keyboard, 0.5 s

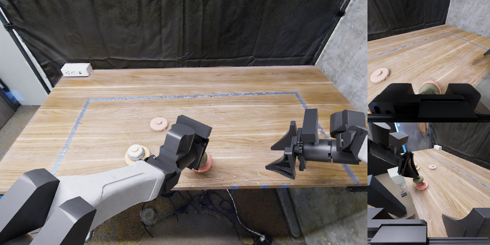R 261 505 321, -78 48 41, 47 0 88, 74. L 36 542 360, 45 51 73, 85 0 -53, 23. Camera 626, -1 73 68, 100 1 0

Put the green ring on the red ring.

L> d9 f3 w11 e1 x23
